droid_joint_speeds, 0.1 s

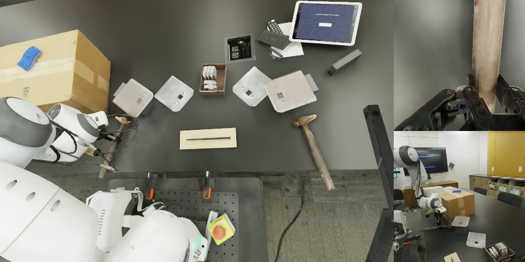R joints 50 51 -4 -113 0 160 65, 382 387 38, -2 -9 -100, 31 95 -9, 30. Camera 147 -203 954, 28 20 -94, 3 -98 -20

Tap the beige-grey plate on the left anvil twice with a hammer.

[0.15, -0.37, -0.07, -0.19, -0.05, -0.20, 0.13, 1.00]
